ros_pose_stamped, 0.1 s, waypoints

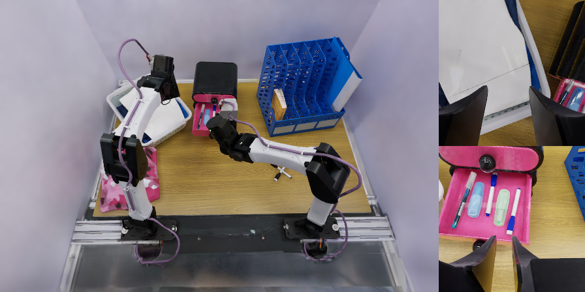R 363 18 185, 93 5 -38, 5 -100 -1, 19. L 488 251 216, 69 19 -70, 29 -96 2, 52. Camera -170 42 962, 49 0 -87, -1 -100 0
right_pose: {position: {x: 0.3634, y: 0.0182, z: 0.1849}, orientation: {x: -0.829, y: -0.019, z: -0.558, w: 0.016}}
right_gripper: {position: 0.0194}
left_pose: {position: {x: 0.4884, y: 0.2512, z: 0.2156}, orientation: {x: -0.911, y: -0.138, z: -0.386, w: 0.046}}
left_gripper: {position: 0.0521}

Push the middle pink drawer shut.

right_pose: {position: {x: 0.3503, y: 0.0195, z: 0.1755}, orientation: {x: -0.810, y: -0.014, z: -0.585, w: 0.030}}
right_gripper: {position: 0.0196}
left_pose: {position: {x: 0.4883, y: 0.2509, z: 0.2156}, orientation: {x: -0.911, y: -0.135, z: -0.386, w: 0.044}}
left_gripper: {position: 0.0523}
